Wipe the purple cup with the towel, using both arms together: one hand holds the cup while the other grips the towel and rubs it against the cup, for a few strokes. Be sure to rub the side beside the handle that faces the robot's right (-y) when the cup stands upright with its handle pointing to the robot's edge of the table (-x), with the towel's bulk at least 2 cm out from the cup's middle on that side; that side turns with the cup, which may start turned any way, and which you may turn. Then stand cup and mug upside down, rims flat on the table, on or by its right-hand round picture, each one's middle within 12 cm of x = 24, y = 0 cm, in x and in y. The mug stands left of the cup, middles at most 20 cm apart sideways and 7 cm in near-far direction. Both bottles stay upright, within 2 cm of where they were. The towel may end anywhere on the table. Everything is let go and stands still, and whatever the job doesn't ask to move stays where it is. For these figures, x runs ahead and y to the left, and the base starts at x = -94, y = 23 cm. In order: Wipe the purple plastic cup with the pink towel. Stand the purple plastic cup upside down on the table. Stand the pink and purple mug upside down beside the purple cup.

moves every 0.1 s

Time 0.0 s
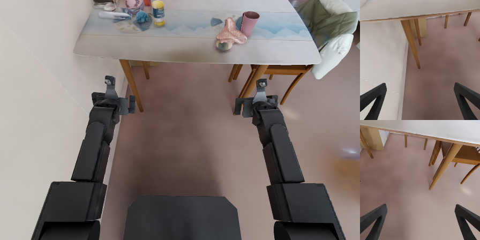C560 R571630353506553584599486501099e579607235 L439628353492552585599514501099e433607235

R500493500e500493500 L500493500e500493500 B500500499
R501486500e500486500 L500486500e500486500
R501479500e500479500 L501480500e500479500
R501473500e500474500 L501474500e500474500
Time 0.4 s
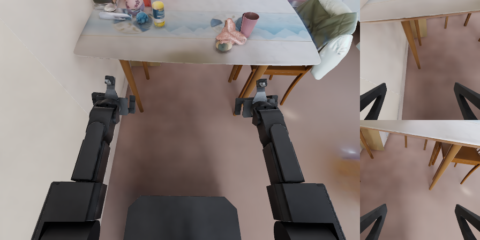C560 R571629353506553584599486501099e579606235 L439628353492552585599514501099e433606235

R501469500e500469500 L501469500e501469500
R501465500e500465500 L500465500e501465500
R501461501e500462500 L501462501e501462500
R501458501e500458500 L501459501e501458500
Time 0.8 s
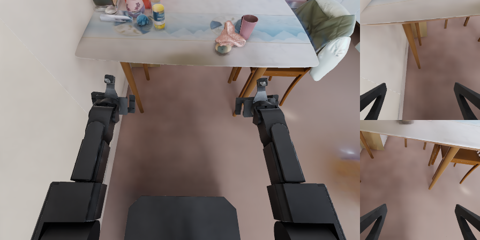C560 R573629351508554584599486499099e579607234 L441627353493553585599513500099e432607236

R501465501e499461499 L499466501e501461500
R500472501e498464499 L499472501e501464499
R501477500e498467499 L498478500e501467499
R500480500e498470499 L498480500e501470499
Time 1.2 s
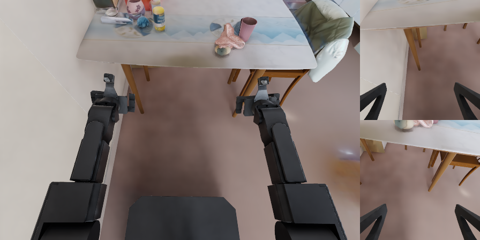C560 R571625352507553585599486500099e578604235 L439624354493551586599513501099e431605236

R501484499e498473500 L499483500e501473500
R501485499e499476500 L499483500e501476500
R501483500e499479500 L500483500e500479500
R500483500e499482500 L500484500e500482500
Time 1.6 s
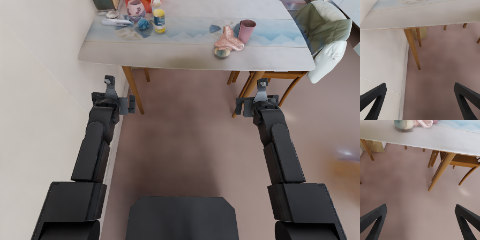C560 R570631351507553584599486500099e576609234 L437630352493552585599513501099e429609234

R501487500e499485500 L500487500e501485500
R500489500e500488500 L500490500e501488500
R501492500e500491500 L500493500e501491500
R500495500 L500496500
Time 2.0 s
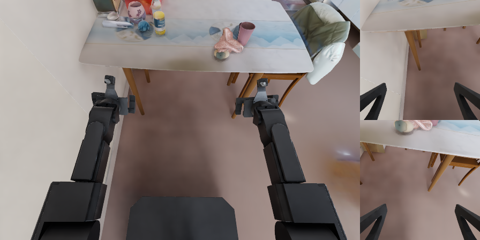C560 R573631351507554584599486501099e581608234 L441629352492552585599513501099e434608234

R500497501 L500498500
hold
hold
R499495495499499500500 L513496492499502500500
R499490490498497501500 L525493484498505500500
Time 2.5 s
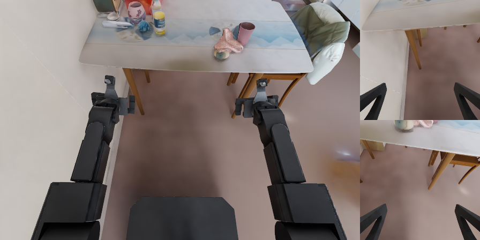C560 R573632351507555583599486501099e581608234 L441629351492553584599514501099e434608233

R498484488499496501500 L534490480499506499500
R503484487499497500500 L539490479499507498500
R502484488499497501500 L540489479499507497500
R502484488499497501500 L537488479499507498500
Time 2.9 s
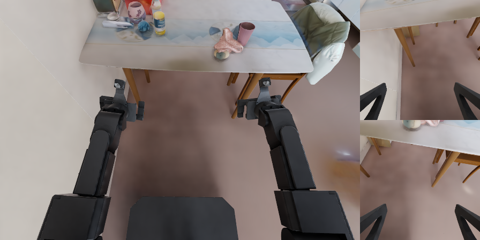C560 R571627345500560580599489508099e584608230 L454626342499556583599513492099e437609227

R502484488499497500500 L538489479499507498500
R503484487499498500500 L539489479499507498500
R502484488499498501500 L538489479499506498500
R501484488498497501500 L538488479499506498500
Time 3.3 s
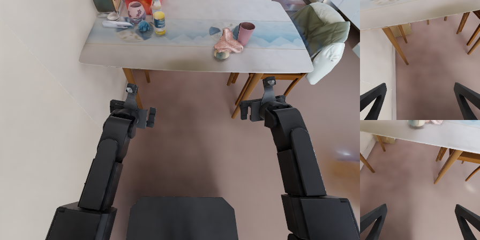C560 R571623340496563577599491513099e587607227 L466623334506559581598512484099e440610222

R502484488498497500500 L538488478499507497500
R502483488499497500500 L537488479499507497500
R501484487499497500500 L536489478499506498500
R501485487499497500500 L538489479499506498500
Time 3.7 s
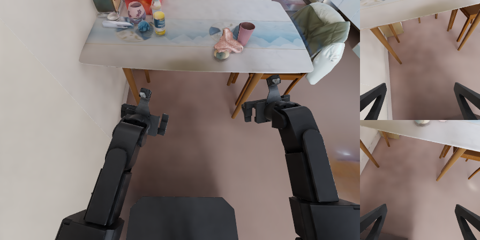C560 R570618335492567574598492518099e589606225 L478620326513561578597510476099e444611218

R501484488499497501500 L538489478498507497500
R502485488499497501500 L536489478498507497500
R502484488499497500500 L535488478499506498500
R502485487498497500500 L537488478499506498500e506500496
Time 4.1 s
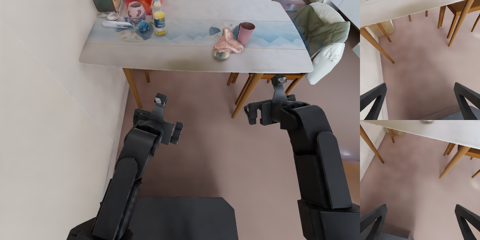C560 R570614330488570570597495522099e592605224 L490617318520563575595508469099e448611215

R500484487499497500500 L538488478499507497500e504499498
R501484488499497500500 L536488478499508498500
R500485487499496501500 L532490478498506498500
R502485488499497500500 L536489477498506497500
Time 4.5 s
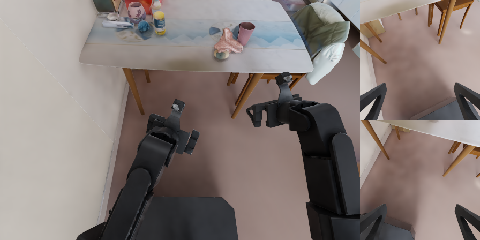C560 R569610326483573567596497527099e595604222 L503615310527565571592506461099e450611214

R502486487498497500500 L537487478498506497500e509500501
R500486489499497501500 L534488479498506497500e504500504
R502489493 L523491487500505499500
R502491493500499500500e515492498 L516492491500503499500
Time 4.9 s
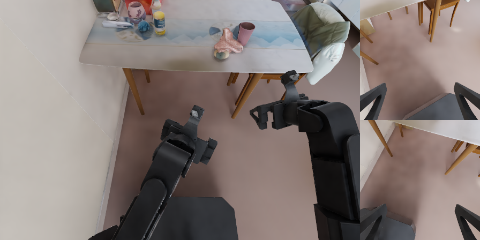C560 R569606322480574564595499530099e598602222 L513612304532567567589503455099e453611214

R501492493499499500500e517490499 L516493490500503499500
R500493493499497498500 L519491490500503498500e501500506
R496494494 L517492489499503497500e498500508
R496495495 L514493492500504499500
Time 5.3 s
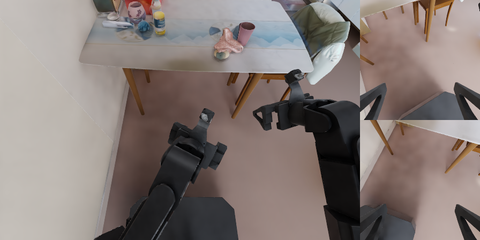C560 R570604320480575563595499531099e603600222 L519611300535567565588501452099e454611215

R496495495500498501500e513492499 L507494496
R497496495e516489500 L507495496501502499500
R501496495 L509495496e495500509
R498496495499498500500 L509495494500502499500e495500511
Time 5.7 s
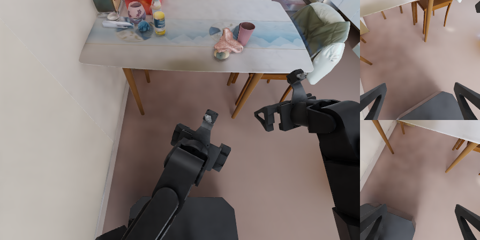C560 R570603319479576561595499532099e607597221 L521610298536567565587500451099e454612216

R496497496 L508495495501504501500
R497497499e509493501 L504497498
R498497499e509493501 L502497499
R499496499 L501497499
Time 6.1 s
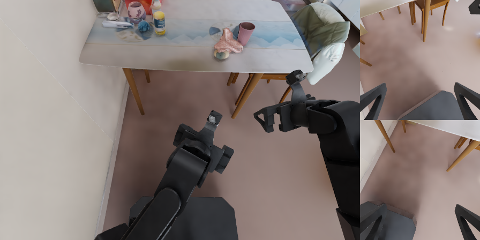C560 R570603318479577560594500533099e609596222 L522610298537567564586500450099e454612218

R498496500 L501497500
R499497500 L502497499
L501497500
L501498500
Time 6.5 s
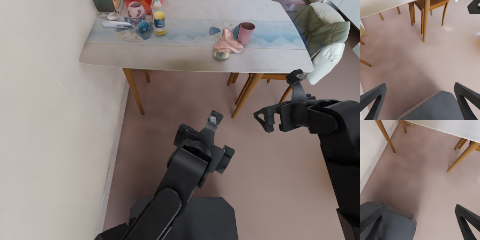C560 R569603318479577561594500534099e609596222 L523609298537567564586500449099e454612218

hold
hold
B505499500
B510498500
B514497500
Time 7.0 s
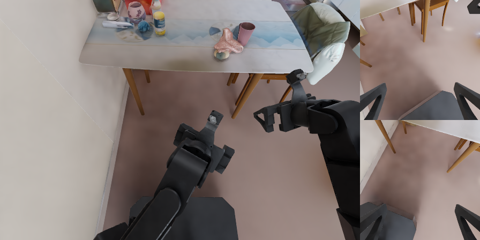C560 R569603318478576561594500534099e609596222 L523609298537567564586501449099e453612219

B518496500
B520495500
B520495500
B520495500
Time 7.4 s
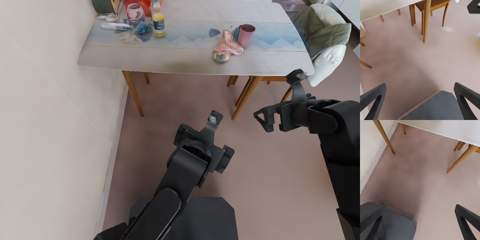C559 R568602317479576561595500533099e607595221 L522609297538567564586501448099e451611219

B520495500
B520495500
B520495500
B520495500
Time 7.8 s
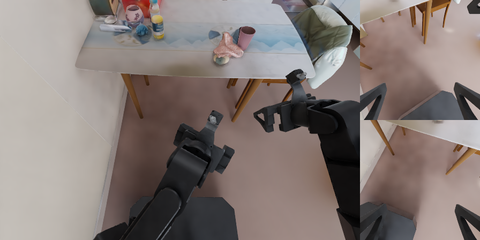C560 R567600313479576561594500533099e605593216 L520607293538567564586501448099e450609214

B520495500
B519494500
B519494500
B519494500
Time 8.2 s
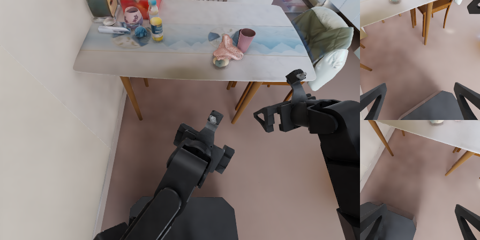C560 R571599314479576561594500533099e610593218 L524606294538567564586501449099e455608215

B520495500
B520495500
B520495500
B520495500
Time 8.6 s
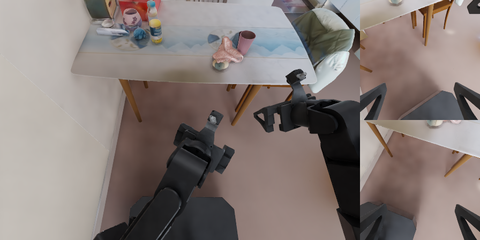C559 R572600324479576561594500533099e611593227 L526607304538567564586501449099e456609224

B520495500
B520494500
B520494500
B520494500
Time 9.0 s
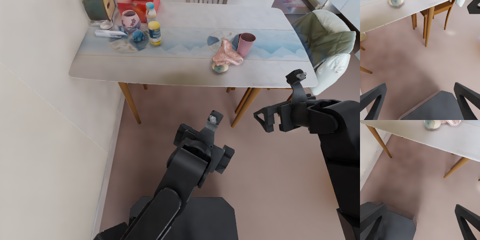C559 R567599317479576561594500533099e606592221 L520605297538567564586501448099e450608219

B520495500
B520495500
B520495500
B519495500
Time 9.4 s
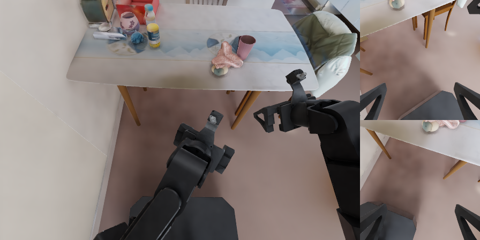C560 R568603320479576561594500533099e607597224 L521610300538567564586501449099e451612221

B519494500
B519494500
B520494500
B520495500
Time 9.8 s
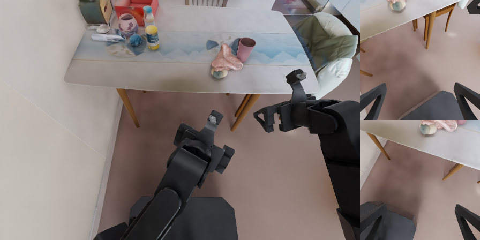C560 R567602315479576561594500533099e606595218 L520609295538567564586501449099e450611216

B520495500
B520495500
B520495500
B520495500
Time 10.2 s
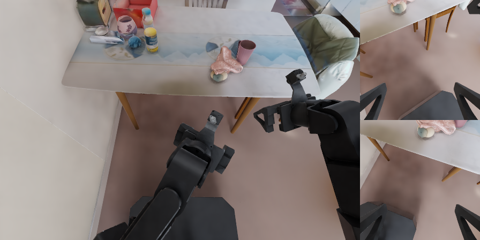C560 R570602316478576561594500534099e610595220 L524609296538567564586501449099e454611217

B520495500
B520494500
B520494500
B520494500
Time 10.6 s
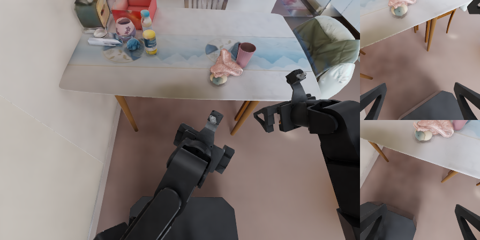C560 R570599318478576561594500534099e609593222 L523606297537567564586501449099e454608218

B520495500
B520495500
B520495500
B520495500
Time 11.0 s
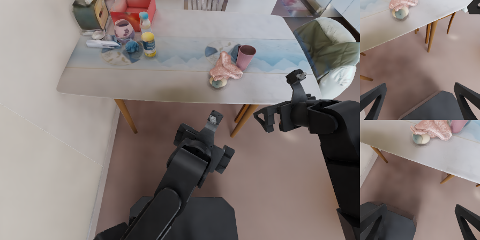C560 R569605318478576561594500534099e609598221 L522611297537567564586501449099e453614218

B520494500
B520494500
B519494500
B519495500
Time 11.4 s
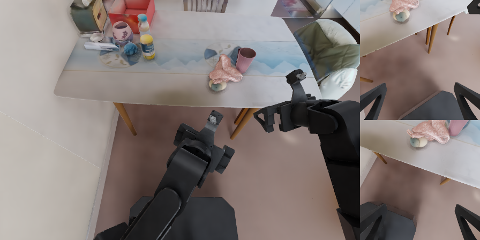C559 R567599319480576561595500532099e605593222 L520606300539567563585501448099e449608222

B519495500
B520495500
B520495500
B520495500
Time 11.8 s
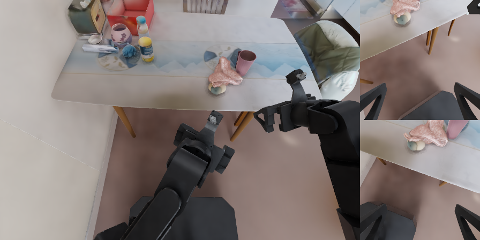C560 R567601315479576561594500533099e605595218 L520608295538567564586501448099e450610216

B520495500
B520494500
B520494500
B520494500
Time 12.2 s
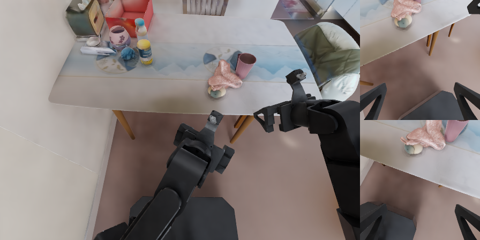C559 R569599319479576561594500533099e609593223 L523606299538567564586501449099e453609220

B520495500
B520495500
B520495500
B520495500
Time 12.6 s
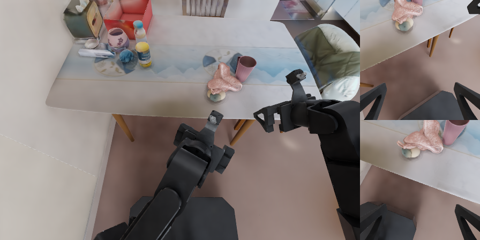C560 R568602315478576561594500534099e608595219 L522609295537567564586501450099e453611215

B520494500
B520494500
B520494500
B519495500
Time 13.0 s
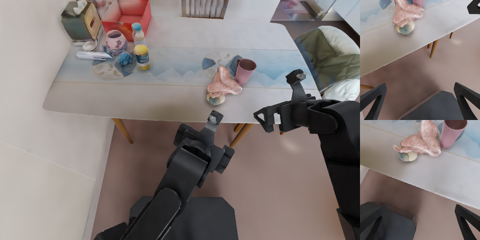C560 R567598319479576561594500533099e606591223 L520605299538567564586501449099e451607220

B519495500
B519495500
B520495500
B520495500
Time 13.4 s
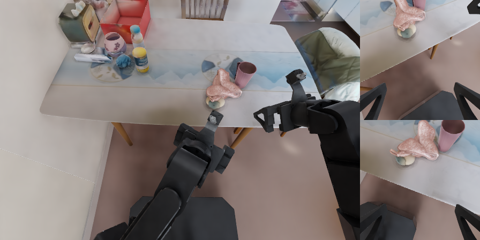C560 R571600315479576561594500533099e610594219 L524607295538567564586501448099e454609217

B520494500
B520494500
B520494500
B520495500
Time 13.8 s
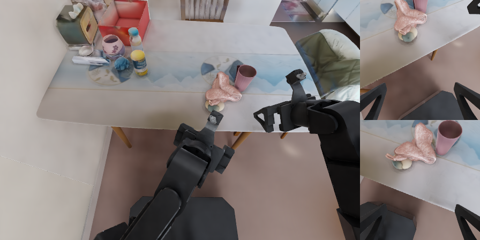C559 R567603316479576561595500532099e605596219 L520609297538567564585501448099e449612218

B520495500
B520495500
B520495500
B520494500
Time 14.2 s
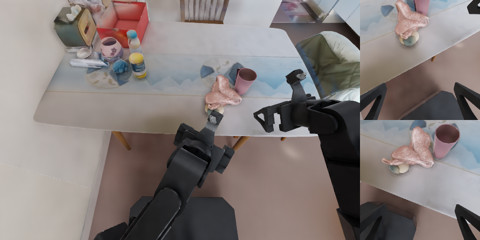C560 R571601319479576561594500533099e609594222 L524607299538567564586501449099e454610220

B520494500
B520494500
B520495500
B519495500
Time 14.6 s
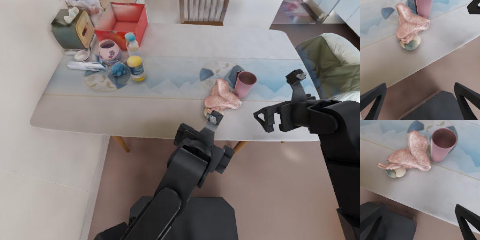C559 R571603324479576561594500533099e610596227 L524609304538567564586501449099e455612224

B519495500
B519495500
B520495500
B520495500
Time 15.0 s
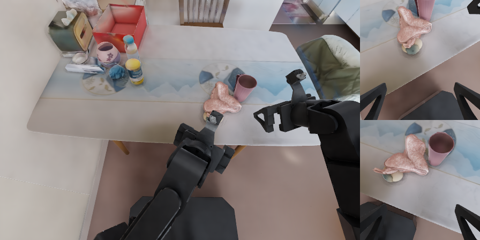C560 R569604318479576561594500533099e608597222 L522610299538567564586501448099e452613220

B520494500
B520494500
B520494500
B520495500
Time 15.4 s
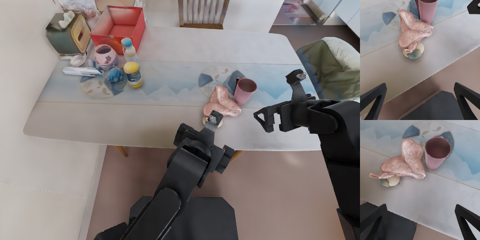C560 R565598314479576561594500533099e604591218 L518605294538567564586501449099e449607215

B520495500
B520495500
B520495500
B520495500
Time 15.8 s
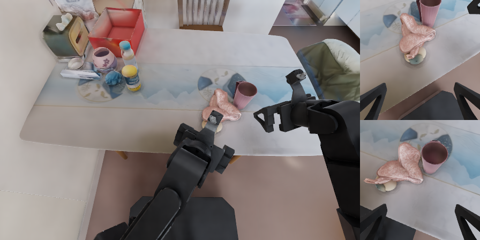C560 R569606319478576561594500534099e609599223 L522613299537567564586501449099e453615219

B520494500
B520494500
B519494500
B519495500
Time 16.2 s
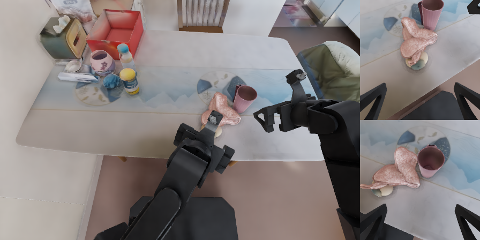C560 R570601315478576561594500534099e609595219 L523608295538567564586501449099e454611215

B519495500
B520495500
B520495500
B520494500
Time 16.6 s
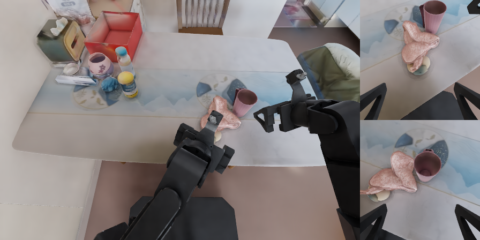C559 R573601320479576561594500533099e612594224 L526607300538567564586501449099e457610221

B520494500
B520494500
B520495500
B520495500
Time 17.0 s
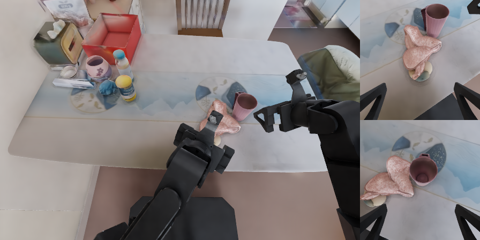C560 R570602315479576561594500533099e609595218 L523609295538567564586501448099e453611216

B520495500
B520495500
B520495500
B520495500
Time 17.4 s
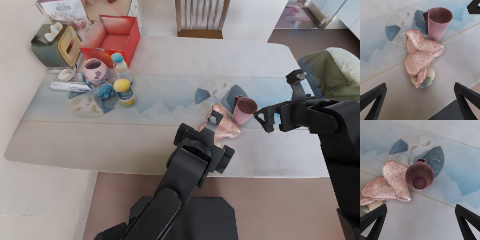C560 R569599317479576561594500533099e607592220 L522605297538567564586501448099e452608218

B520494500
B520494500
B519494500
B519495500
